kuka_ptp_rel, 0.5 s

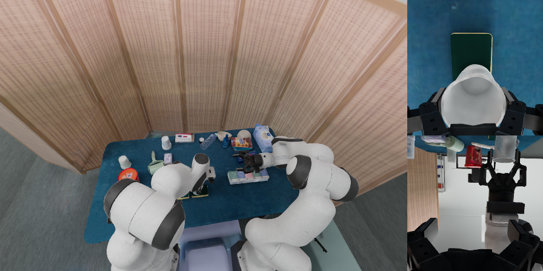R joints -41 25 19 -128 61 84 -16, 448 -174 230, -7 100 -2, -100 -7 -1, 85. L joints 36 -4 -67 -154 -1 151 9, 353 58 108, 0 7 -100, -99 -11 -1, 62. Camera -81 59 1148, 63 -4 -78, -3 -100 3

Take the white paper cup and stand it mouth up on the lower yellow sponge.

R: PTP_REL {A1 -0.16, A2 0.20, A3 0.20, A4 0.11, A5 -0.04, A6 -0.06, A7 0.22}
R: GRIP(84.8)
L: PTP_REL {A1 -0.56, A2 1.54, A3 1.12, A4 0.08, A5 3.92, A6 0.20, A7 -2.85}
L: GRIP(62.0)
